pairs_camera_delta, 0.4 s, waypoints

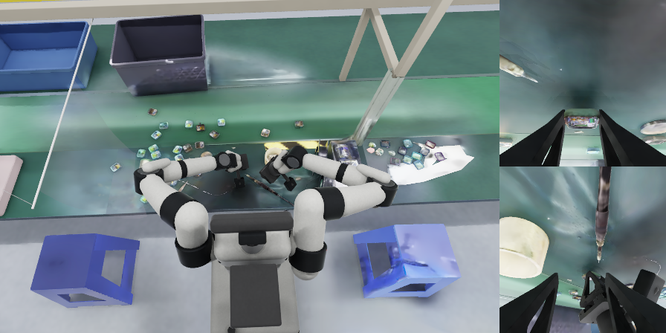R 73 24 1230, -31 17 94, -64 69 -34, 50. L -64 -7 1329, -7 9 99, -98 17 -8, 35. Camera 1202, -1 -46 -89

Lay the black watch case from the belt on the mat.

R: position x=-7 y=+40 z=+17 rotation rx=-0.8 ry=-2.5 rz=-4.7 grip=-1 | L: position x=+1 y=-2 z=+5 rotation rx=+0.5 ry=+0.4 rz=-0.1 grip=-9
